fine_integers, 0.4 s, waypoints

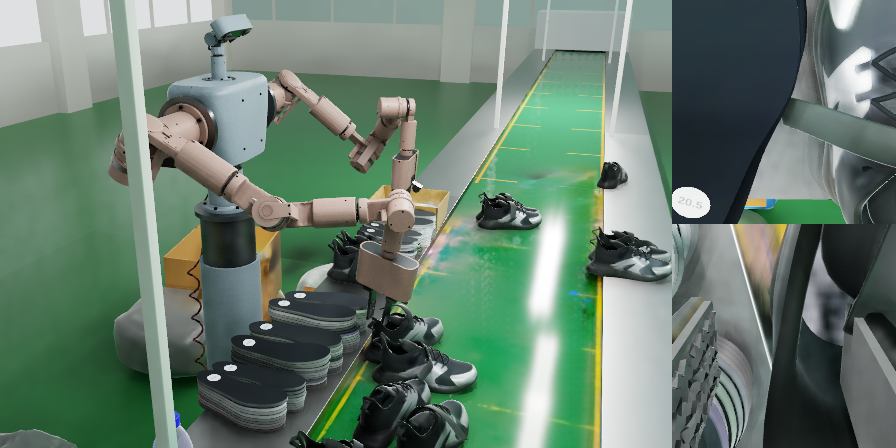R 513 -184 78, -17 10 -98, 95 -24 -19, 34. L 429 337 180, -5 0 -100, 0 -100 0, 81. Camera 948 -1676 890, -32 88 -34, 94 34 0
51261,-18409,7794,-23376,-18154,1083,3354,42923,33689,17999,-31395,60,847,8133

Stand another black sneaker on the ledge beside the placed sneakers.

50886,-18143,5051,-23378,-18107,1151,0,42898,33664,17973,-31397,89,862,8154
